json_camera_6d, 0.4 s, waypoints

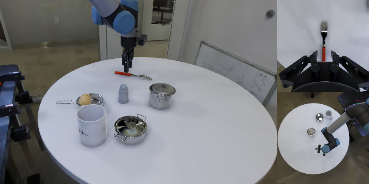R -51 -124 930, -5 85 52, -23 50 -84, 51. Camera 428, 6 -85 -52
{"arm": {"position": [-0.051, -0.124, 0.930], "rotation": [0.973, 0.161, -0.166, -0.225, 0.498, -0.837], "gripper": 0.051}}

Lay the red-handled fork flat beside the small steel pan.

{"arm": {"position": [-0.052, -0.106, 0.942], "rotation": [0.970, 0.173, -0.170, -0.235, 0.495, -0.836], "gripper": 0.051}}
